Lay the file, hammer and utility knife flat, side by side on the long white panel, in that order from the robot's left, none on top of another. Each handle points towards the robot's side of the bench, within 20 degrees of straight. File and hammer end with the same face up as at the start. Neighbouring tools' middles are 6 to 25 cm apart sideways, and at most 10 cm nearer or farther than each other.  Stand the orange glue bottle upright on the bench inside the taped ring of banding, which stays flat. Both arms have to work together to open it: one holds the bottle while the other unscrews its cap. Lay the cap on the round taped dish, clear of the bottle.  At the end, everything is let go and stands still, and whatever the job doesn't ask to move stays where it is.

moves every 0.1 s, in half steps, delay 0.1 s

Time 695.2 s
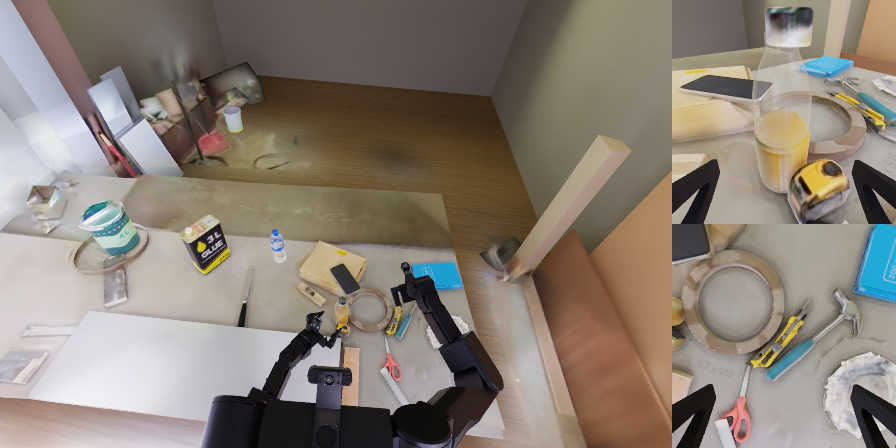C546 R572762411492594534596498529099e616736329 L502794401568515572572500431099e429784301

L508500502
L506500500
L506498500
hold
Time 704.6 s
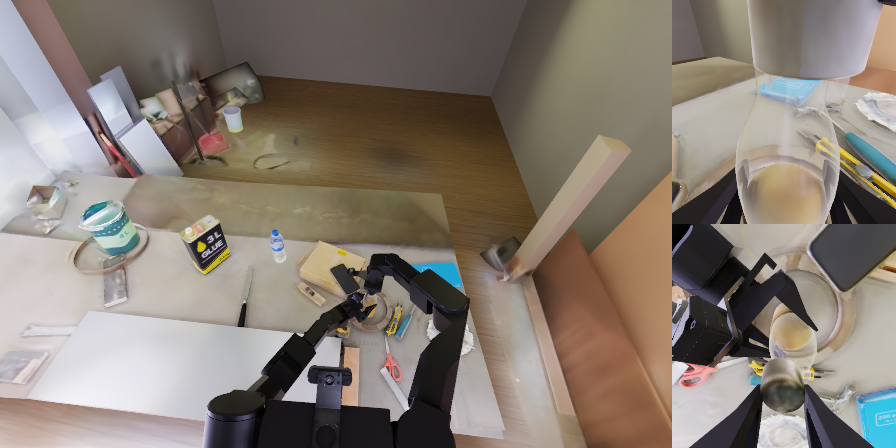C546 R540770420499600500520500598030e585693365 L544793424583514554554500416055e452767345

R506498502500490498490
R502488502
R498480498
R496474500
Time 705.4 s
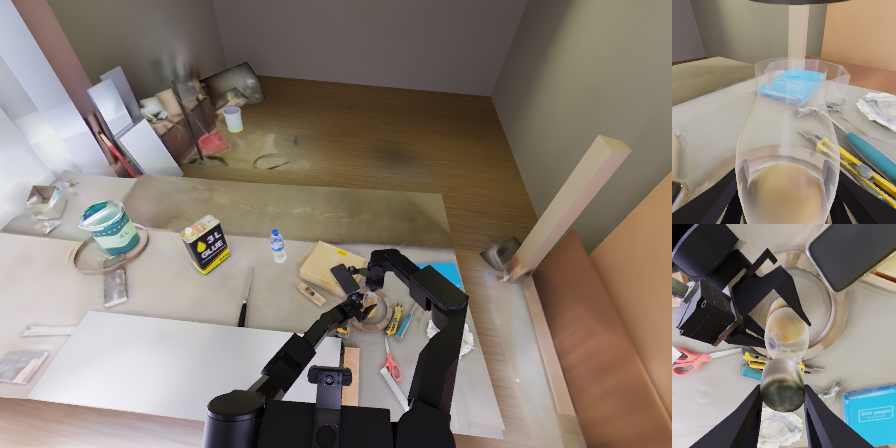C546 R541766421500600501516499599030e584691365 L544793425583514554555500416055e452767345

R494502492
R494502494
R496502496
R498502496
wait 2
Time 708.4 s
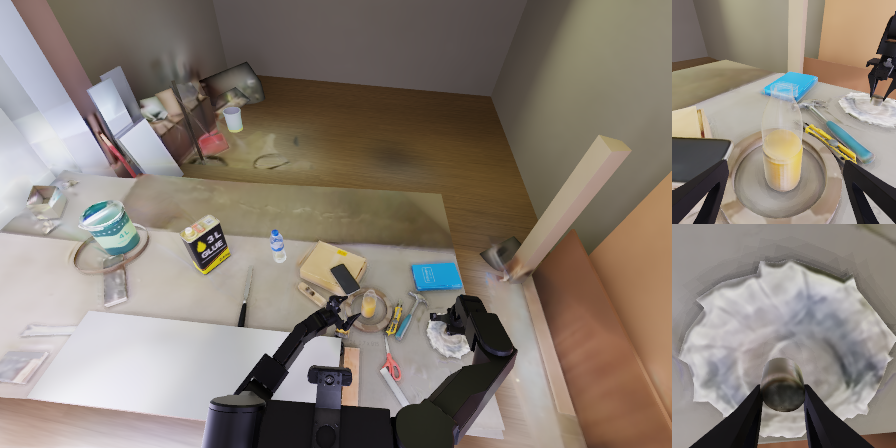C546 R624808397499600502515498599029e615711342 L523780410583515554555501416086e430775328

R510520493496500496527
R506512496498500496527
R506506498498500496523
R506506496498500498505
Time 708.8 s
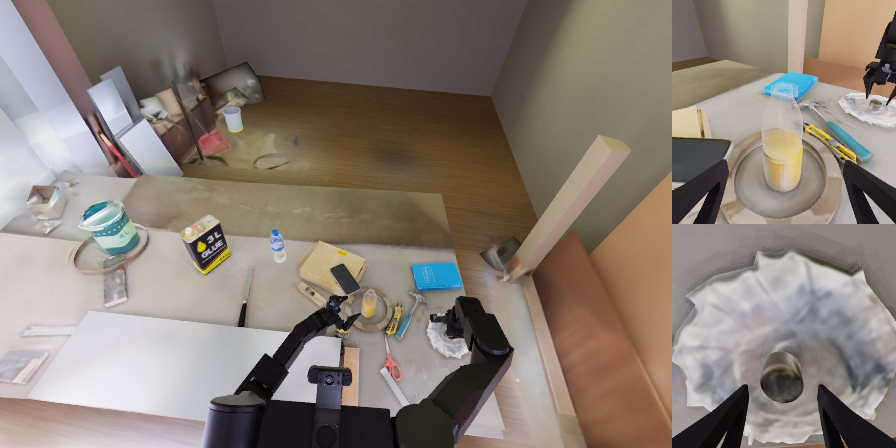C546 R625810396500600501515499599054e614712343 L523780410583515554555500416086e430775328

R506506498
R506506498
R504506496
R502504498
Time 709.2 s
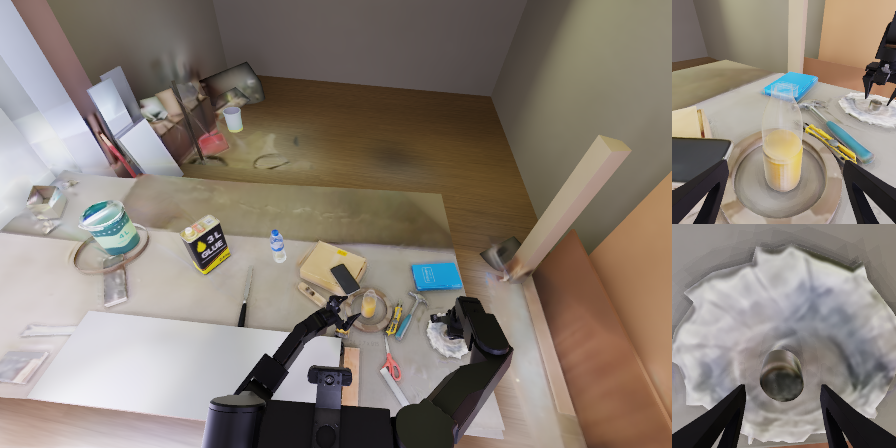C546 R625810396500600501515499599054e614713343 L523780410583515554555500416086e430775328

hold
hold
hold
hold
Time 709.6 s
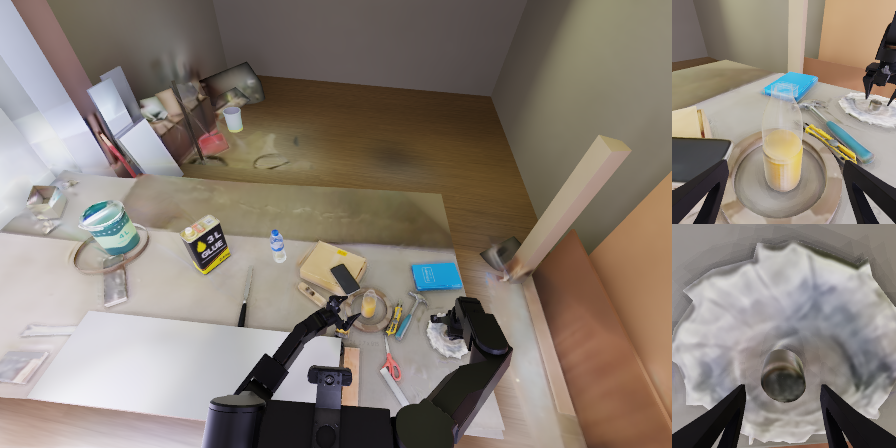C546 R625810396500600500515500599054e614713343 L523780410583515554555500416086e429775328

R498488502 L480502503496496502469
R498474502 L462504506494492504469
R489446513502496502491 L417508511489482513482
R479422521504492504491 L386516511481474517500
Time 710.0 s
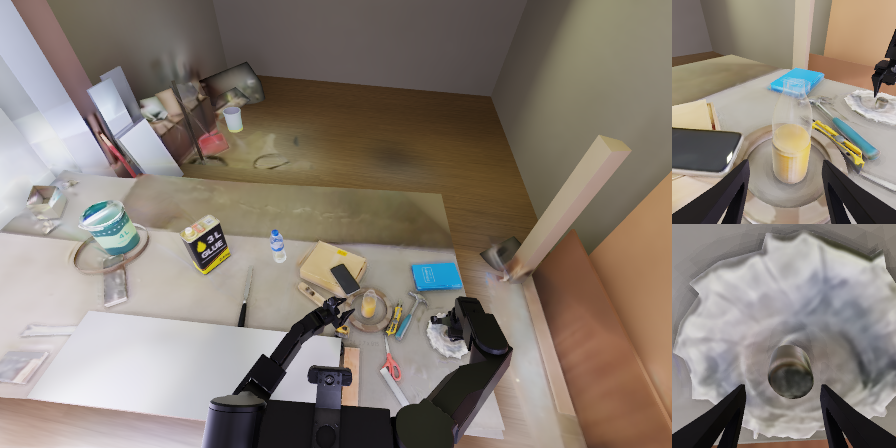C546 R625809394503600496514503599051e614711343 L515782412578523559561498420052e425775326

R476424536508484502495 L367510514481468519500
R468446538508476502500 L367506514479468519500
R458468541504462496500 L371500514479470517500
R449476547502452494500 L367502516479470517500
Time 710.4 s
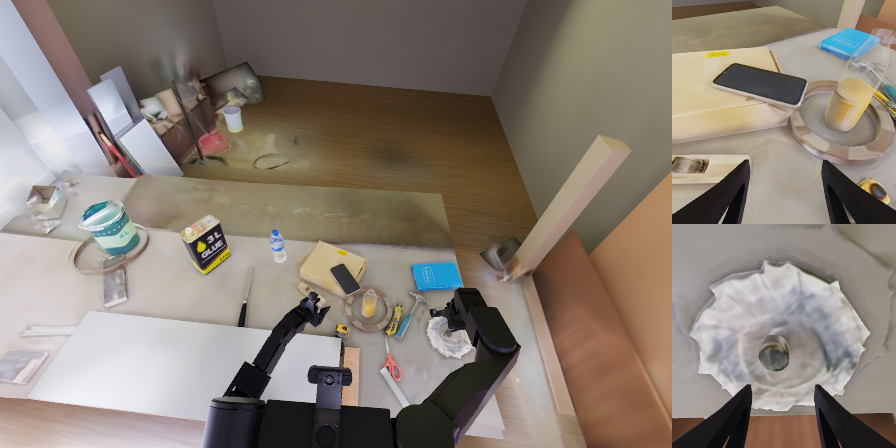C546 R623798399505600500499500600045e614705344 L487785416557545569578496438053e415775319

R429478556504448494500 L365508516477468515500
R429478556506446494500 L365512516477468515500
R439480550504446494500 L367512516475470514500
R445484547504450492500 L365512516473470514500
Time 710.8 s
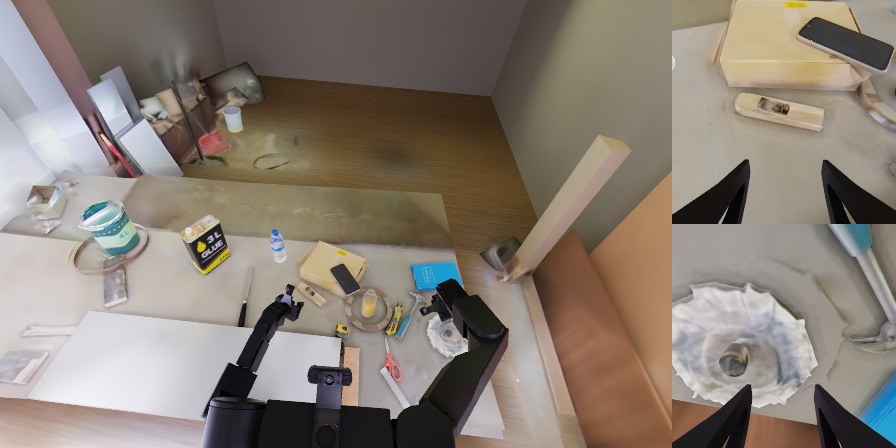C546 R611796411510599505459499591045e605701352 L455789418532566568592495461053e406771317

R441486552504450492500 L359512523473468514500e475482510
R437488550504448494500 L359510529473466512500e479478519
R441490548506452494500e469496522 L360512531472464508500
R449492545506454494500e477502515 L355516527470466508500
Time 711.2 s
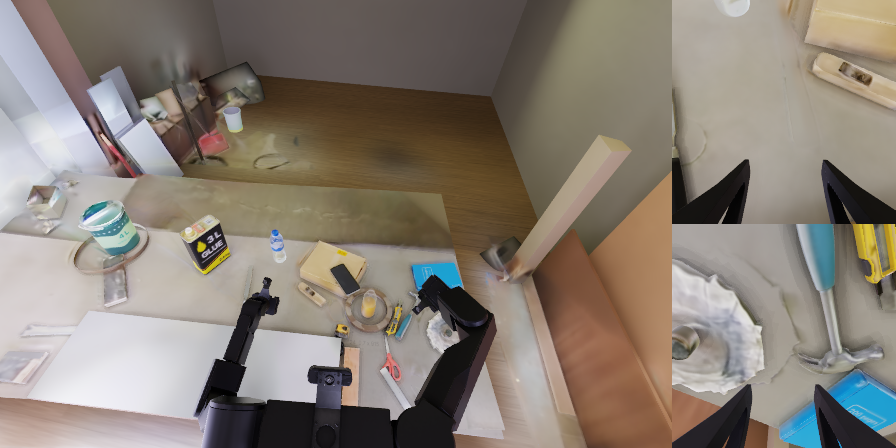C546 R603794421515598512432501573045e599699357 L431791421515579559598497481053e401767319

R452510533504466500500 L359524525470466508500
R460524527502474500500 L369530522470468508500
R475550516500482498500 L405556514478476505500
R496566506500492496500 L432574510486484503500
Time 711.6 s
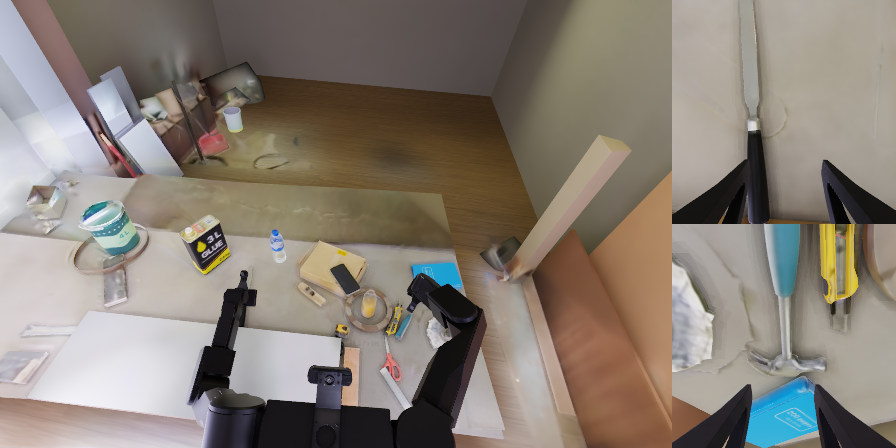C546 R593798428511598518417499556045e593703360 L407795426500588547600499501053e397761325

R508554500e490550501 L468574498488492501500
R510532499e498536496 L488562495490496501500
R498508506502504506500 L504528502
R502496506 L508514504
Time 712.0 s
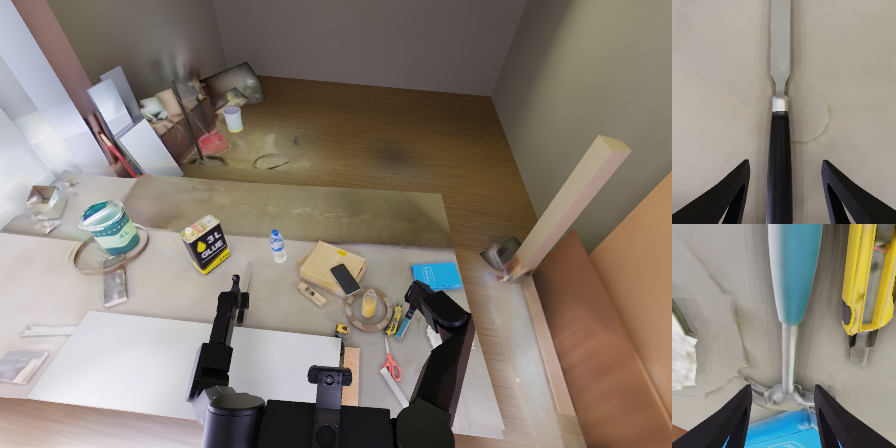C546 R595808426513598516416502555045e590710361 L400805425498591542600499507053e397760326

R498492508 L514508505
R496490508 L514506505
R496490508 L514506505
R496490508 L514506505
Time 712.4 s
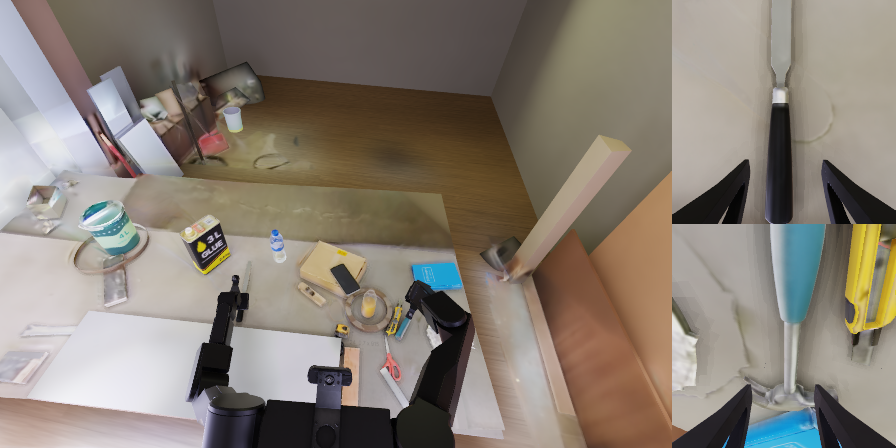C546 R594807427512598516416501555045e590710361 L400805425497591542600500506053e397760326

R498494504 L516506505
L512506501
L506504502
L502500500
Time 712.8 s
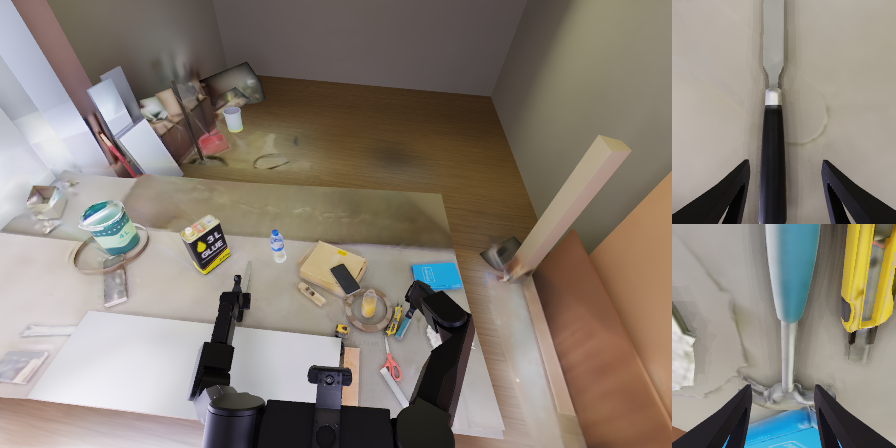C546 R594807427512598516416501555045e590711361 L402806426498591542600499506053e398760327

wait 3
R498512502 L495502512
R496526502 L489506523
R494548504 L482518527
R490572497 L479532525
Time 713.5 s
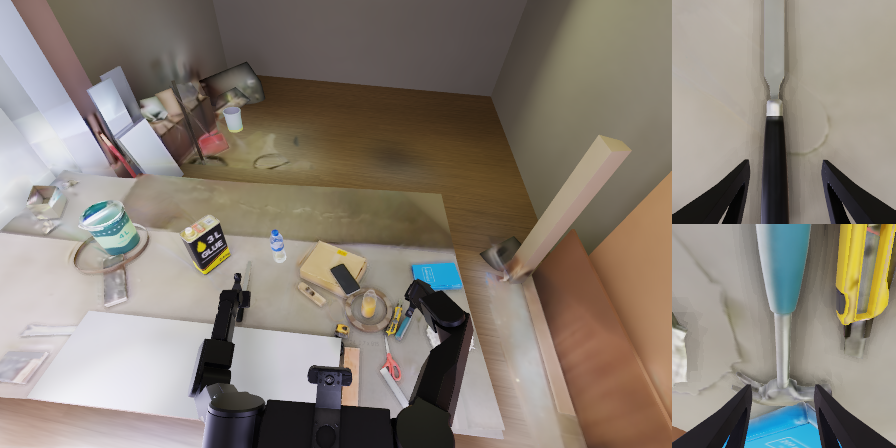C546 R593809429511598519416499554045e588713362 L401806430498590544600500505053e398759330

R496564492 L488554507
R504542496 L500568494
R518510503502506498461 L505560488
R500500500500500500500 L500500500500500500500
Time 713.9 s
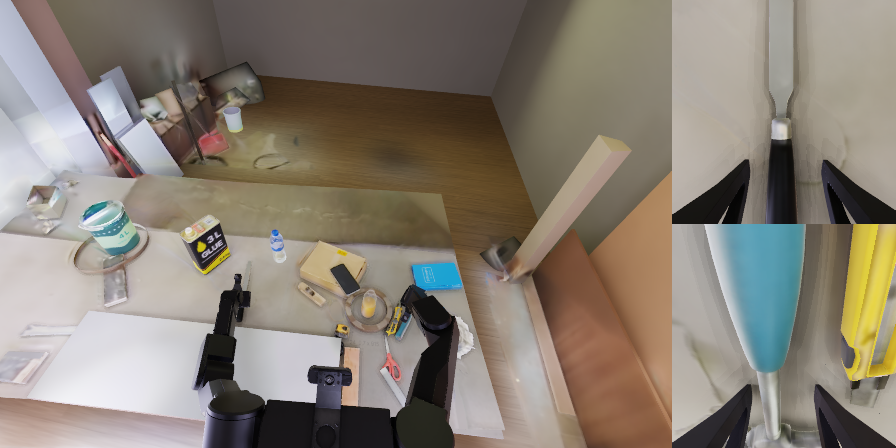C546 R591817428511598517416500553031e582719363 L400816432498590543600499505053e400758334

R500500500500500500515 L500500500500500500500
R488502499500496502534
R492506494498498502524 L494504496
R494506494498498502505 L494504496
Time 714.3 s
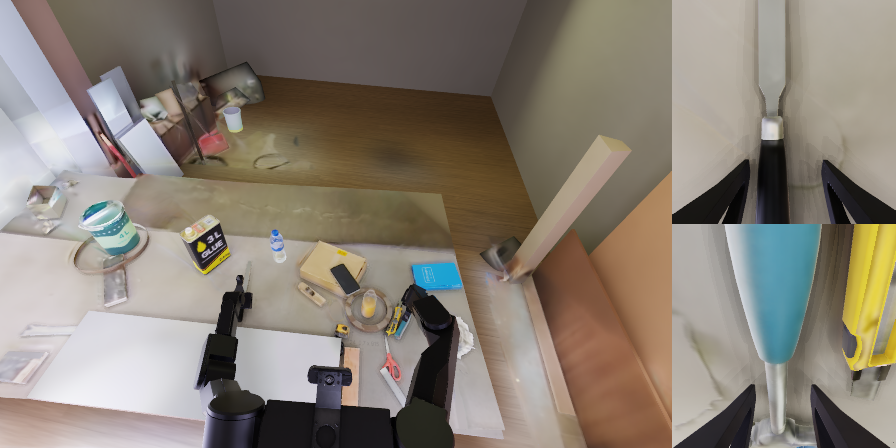C546 R592817429511598517416500554044e582719363 L401815432499590543600499505053e401758334

R498506496 L494504496
R498504496 L494504496
R500504496 L494502496
R500504496 L494502498
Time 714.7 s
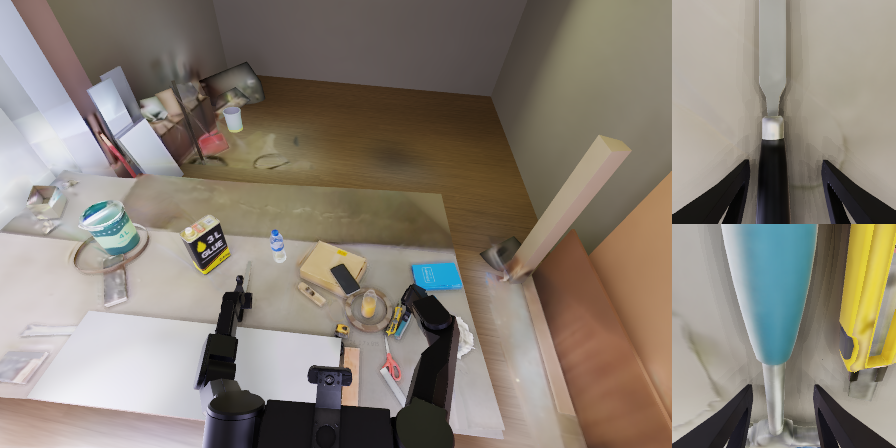C546 R592817429511598518416500554044e582719363 L401816432498590543600499505053e401758334

R500504496 L496502498
L496500498
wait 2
R500500498500500500496 L492500498
R506500496 L486502499
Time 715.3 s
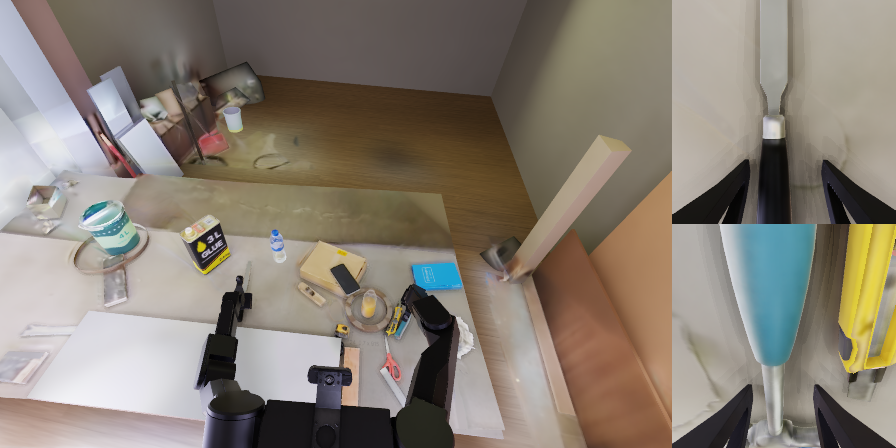C546 R591817429511598517415500553043e583719363 L401816432499590543600499505053e401758334

R508500494 L482506497498498500500
R516500493498502500500 L476506497
R514500495498504498465 L480502499498496502460
R510500501500504498465 L484502497498496502460
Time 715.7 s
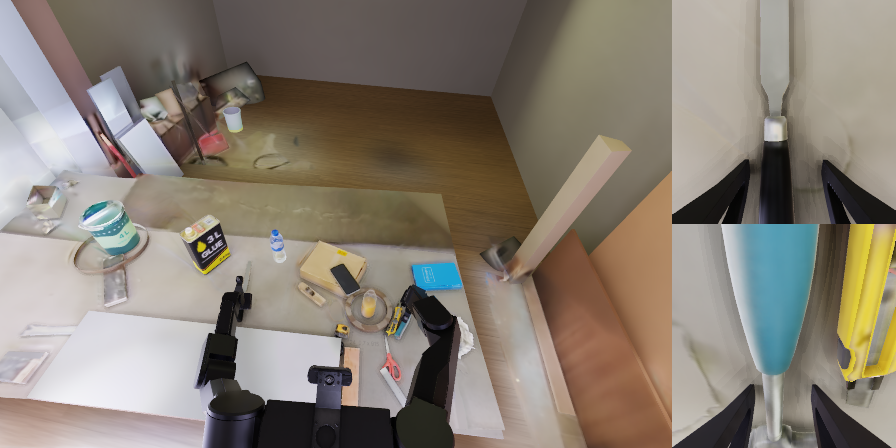C546 R591818427510598516415500553026e583719362 L400817432499591542600499505040e401758335

R504498504502502500474 L490500497498498500461
R510496503502502498488 L494500498498500500481
R508498502500502498488 L494500498498500500481
R506498502500502500488 L494500498498500500481
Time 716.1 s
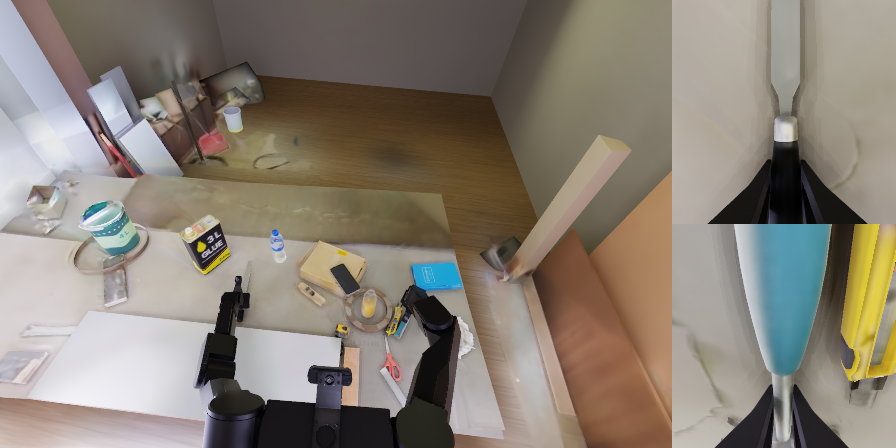C546 R591818427510598516415500553012e583719362 L399817432498591542600500506021e401757335

R508498502 L494500498
R522486503 L492486504
R530476500 L491474509
R530448500 L491444513
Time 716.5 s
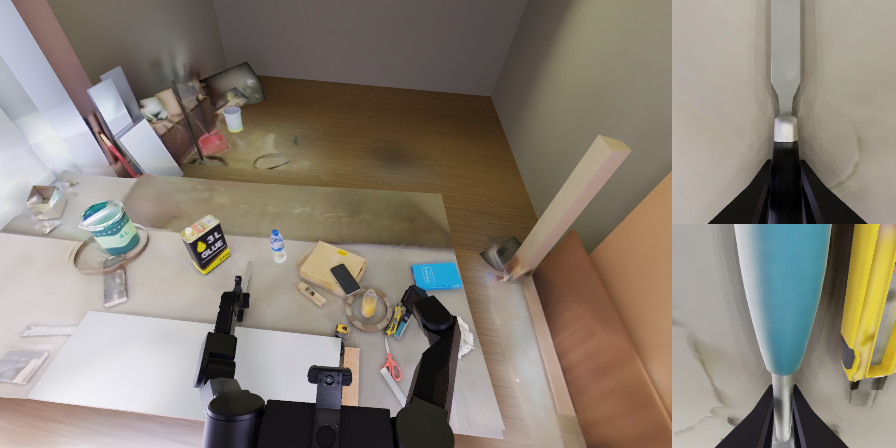C546 R592817427510598516416500554012e585717362 L398816432498592540600500506021e400757335

R530418504 L495418516
R513416515506498502490 L501420522510500499490
R495438514504496502490 L505432524512502499490
R486474505 L507456518508502498490
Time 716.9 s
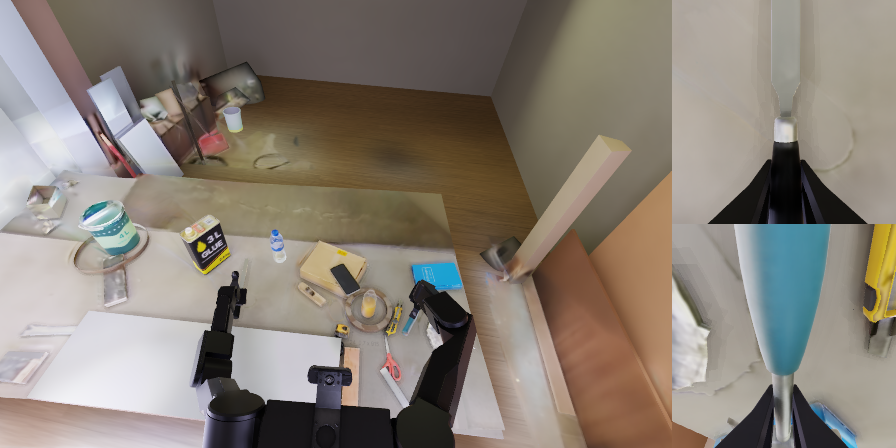C546 R599805427512598516417501556012e592710360 L397808432497592538600501506021e398755335

R488488503e508496496 L501468514508500500490
R492488506e508498496 L499474512508500500490
R490492507 L501476512508500500490
R496496502 L501478510
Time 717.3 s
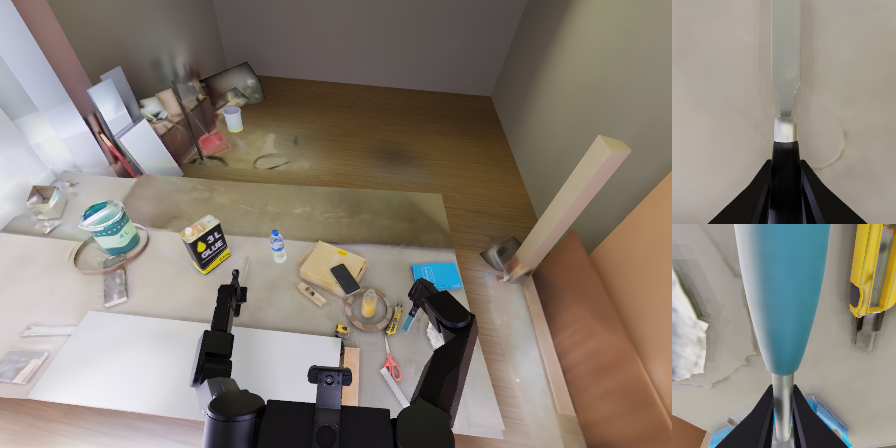C546 R597805427512598516416501554012e592709360 L398806432497592539600501506021e398755335

R498496500 L501480510
R500496502 L500486506
R500494502 L498490504
R502496502 L500494502
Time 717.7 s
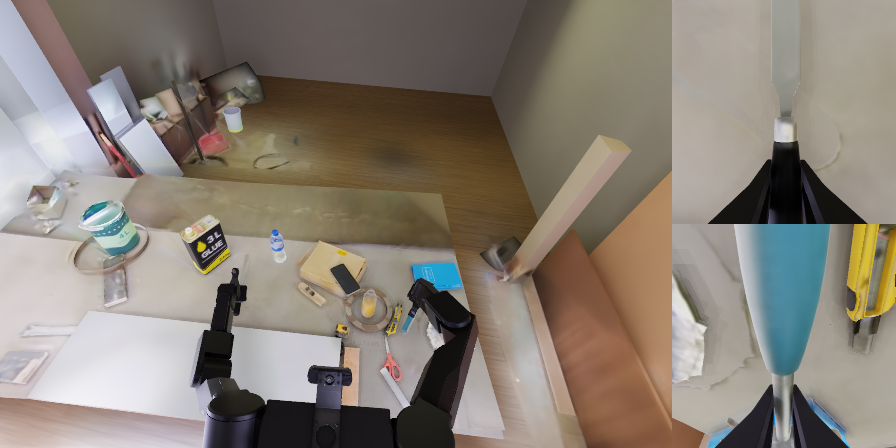C546 R596805427511598516416501554012e593709360 L398804433497591541600501506021e398755335

R502496502
R500496502
hold
hold
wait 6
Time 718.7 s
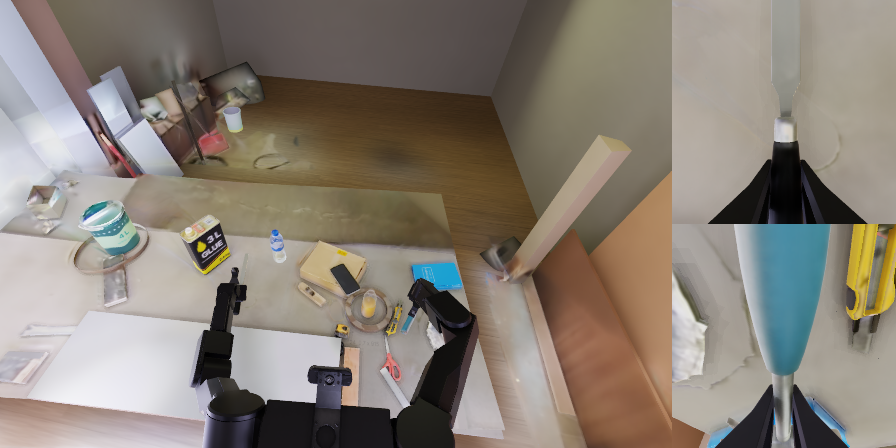C546 R596804427511598516416501554012e593709360 L398804433497591541600501506021e398755335

hold
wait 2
R495490488 L504496494
R491480477500498500490 L507490486
R473460446500492502490 L514474469
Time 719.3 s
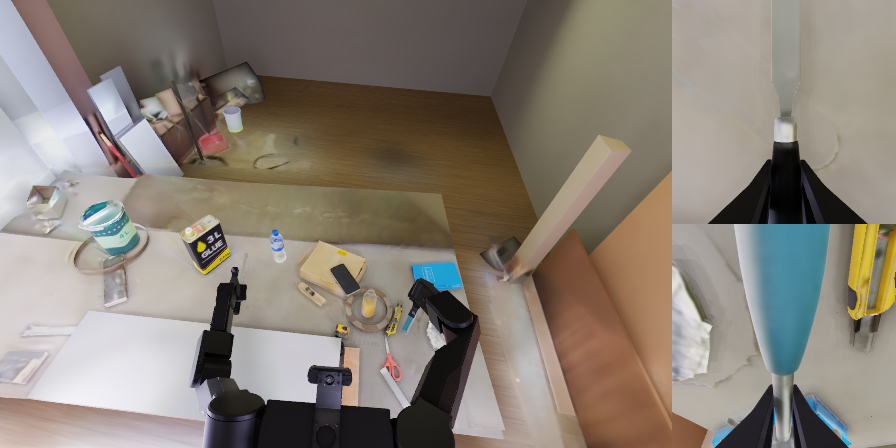C546 R597802425512598516416502554012e597706357 L398802433497591542600501506021e397756333

R455446419500490504490 L517466451500502500490
R433454392498482508490 L524456436
R419472379496476508490 L532448428504506502490
R406494369494474508490 L541458419506508500490
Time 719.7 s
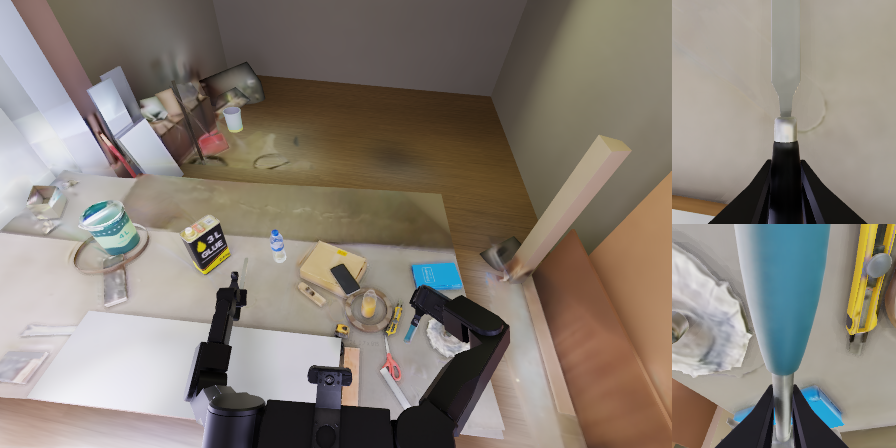C546 R590792405513597519412503548012e611699347 L404795418498592540600500506021e394761321

R402504372494472508490 L543468415506508500490
R391508382494474508490 L543484411504508502490e473506425
R383516385492476506490 L543492411504506502490e470500428
R368518400492476506490 L540496407500508506490
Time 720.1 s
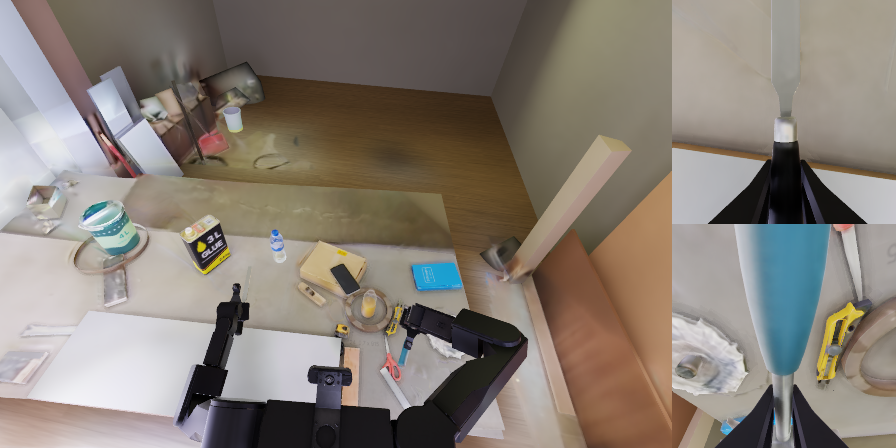C546 R574791385511597521407502536012e614702344 L410793400498591541600500505021e391764306

R362516412492480506490 L552500405500510502490
R344514433494480508490 L552502407502508500490
R338512444496480508490 L548502405500506500490e482492433
R343514453496484506490 L546502407e478486437
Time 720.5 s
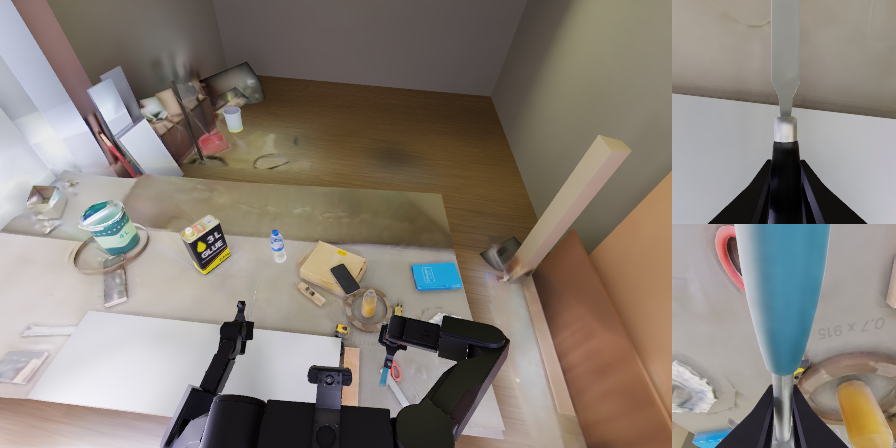C546 R549792375510597522404503527012e604715350 L418793381499591541600499503021e388764291

R343514459494486508490e399582548 L546502407500510502490
R341516462493488510490e385544559 L550506405500508500490
R361514480496492500490 L550508403
R371514490498496498490 L556510402e498490436
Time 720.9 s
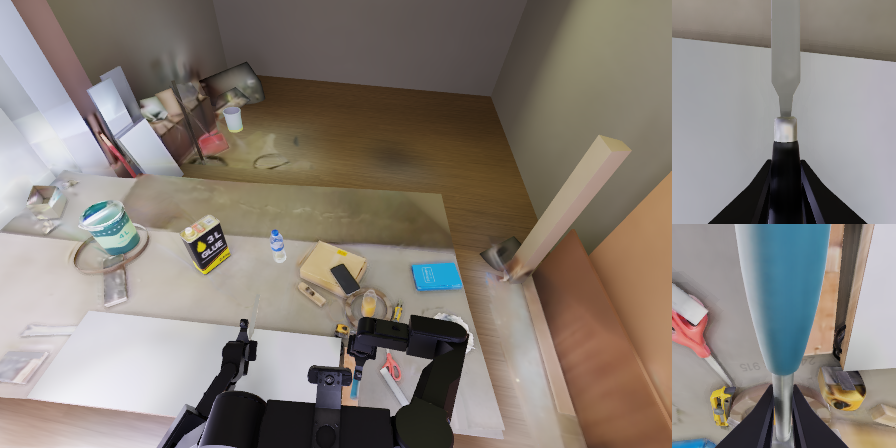C546 R523793368504598522402500519012e587724358 L423794365498591542600502501021e386762280

R365520482496494500490e365496550 L562512400500504496490e502490438
R364522468494492498490e355476549 L558512400498508498490
R372516472498488494490 L552512403498506496490
R369514480498492498490 L549526417498502494490
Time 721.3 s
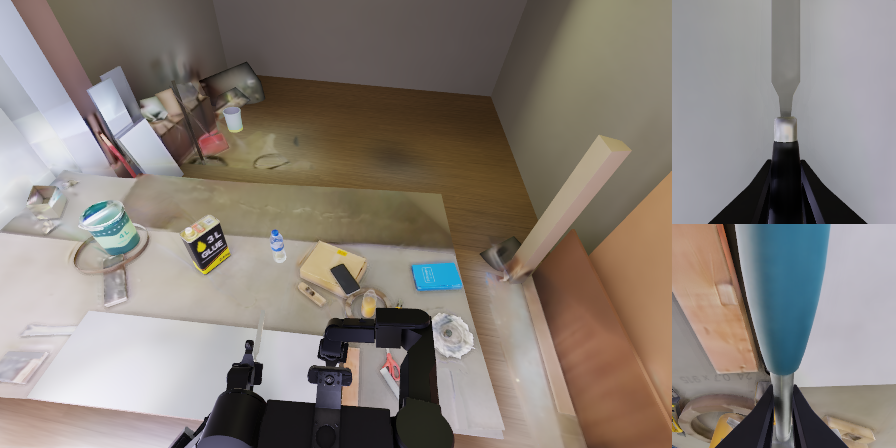C546 R497795365502598522401499514012e561723367 L431795347497590543600503499021e386760267

R370516474496494498490e352478511 L548538425496502494490
R392536474496496498490e372486500 L533552448
R421548487500492494490 L526564460496500496490
R457570491 L515566475494498496490
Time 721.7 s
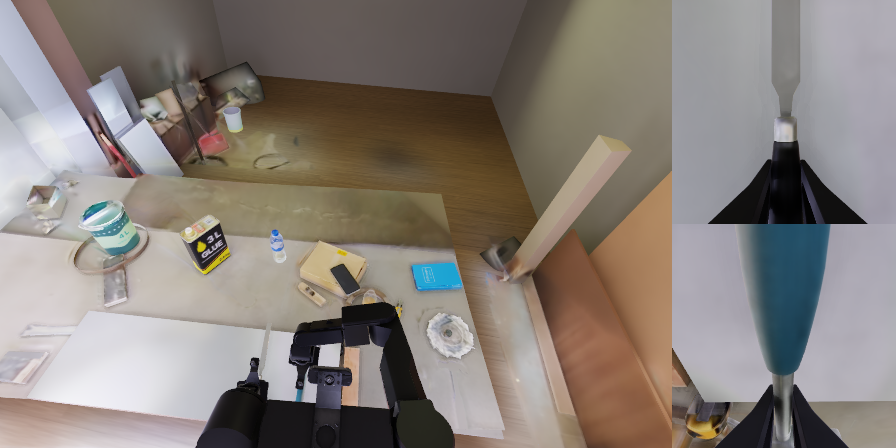C546 R473800364500597522400498508012e538722368 L437803338500589545600501499021e390759258

R485554485496502496490e473534486 L511548477490500499490e515508487
R499528480494502496490e493528488 L509524485494500500490e512506493
R489538483 L511528489
R481542483 L511534489
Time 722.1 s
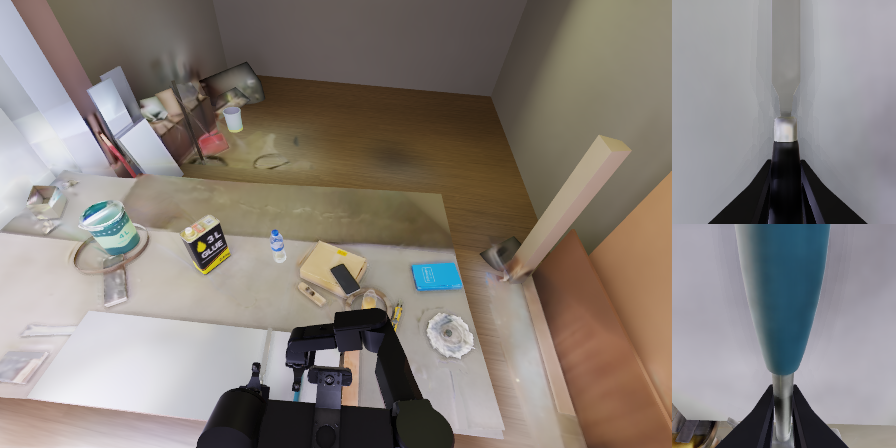C546 R473806364502598522401500510012e534726366 L436807338499590544600502498021e391760256

R491544479 L511538485494500498490
R491526479496498500526 L511528485494500496526
R491514481498498500526 L513520485494500496526
R489510483498498500521 L509514489496500498522
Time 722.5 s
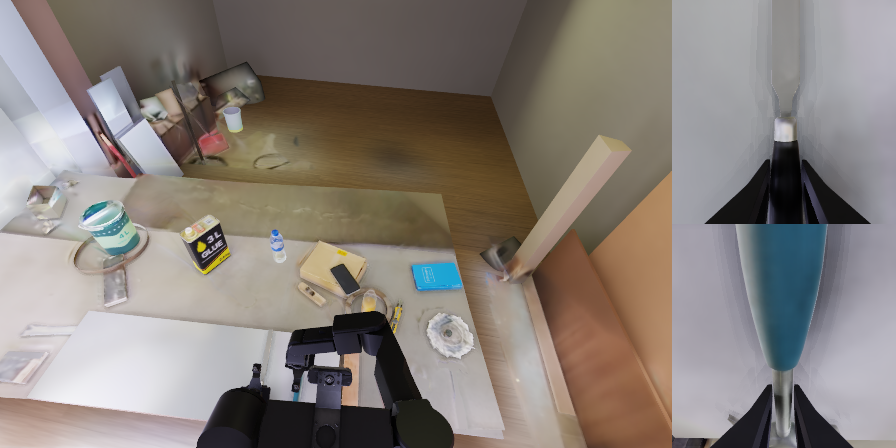C546 R473810364503598521401500510033e534728365 L437809338500590543600501498041e391760256

R491510481 L509514489
R491510481 L509514487
R491510481 L509514489
R493510482 L509514489
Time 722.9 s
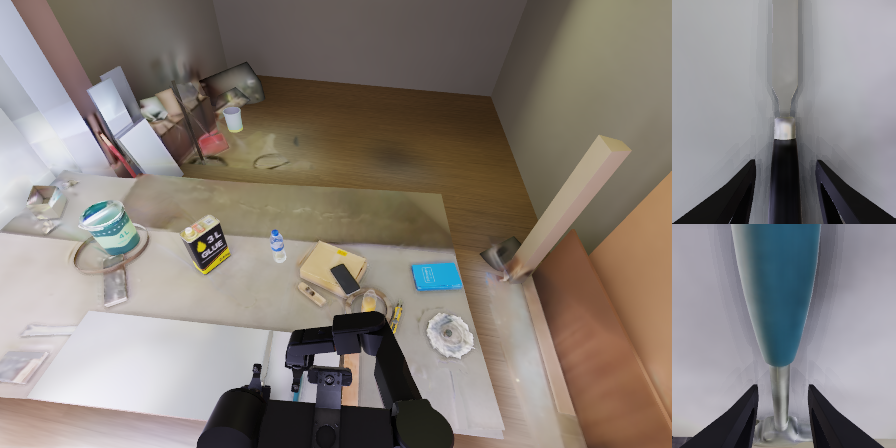C546 R472810363502598521400500509036e533728365 L437810337500590543600501498044e392760256

R497508490 L506510492
R502504496 L502506494
R502502500 L500504496
hold
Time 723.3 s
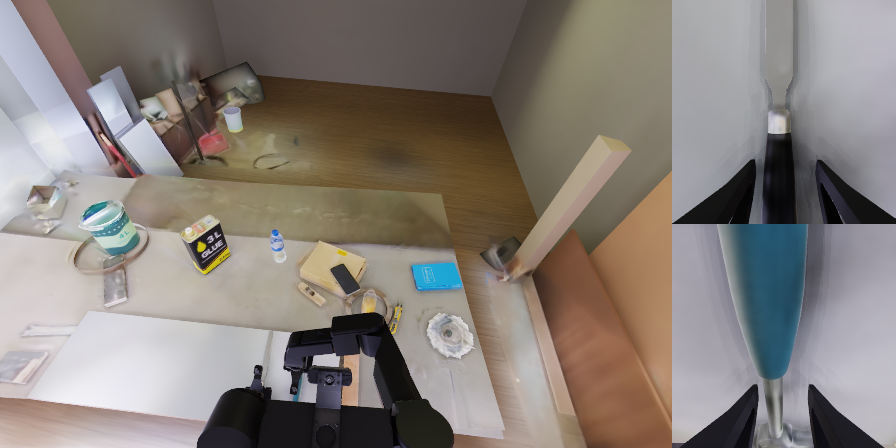C546 R472810362502598521400500509036e533729365 L438811336500591542600500498044e392760255

hold
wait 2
R506484504 L502486500
R513466509 L502472500
R535440518498500502508 L494442508
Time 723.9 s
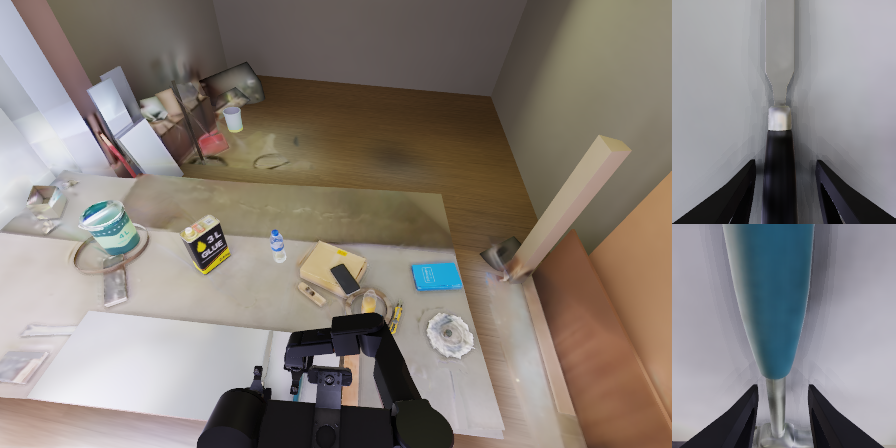C546 R473808361503598519400501509038e536725367 L438810335501592539600500499044e391759256

R558420531500500502508e562418534 L487416517
R599438542504502502505e594414534 L456412541508502502500
R625462543508498500500 L430420560510500503500
R646486521 L418436567510500507500
